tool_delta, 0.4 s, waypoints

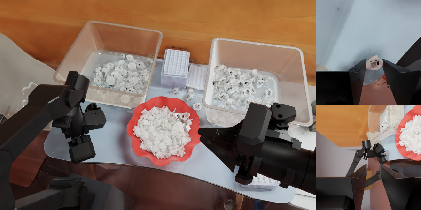R 83 333 124, -84 31 46, 28 95 -13, 24. L -251 590 216, -18 98 0, 41 8 -91, 31. Camera 636, 0 87 49, 100 1 0

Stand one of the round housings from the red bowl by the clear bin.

R500500500500500500501 L472503510490485508498
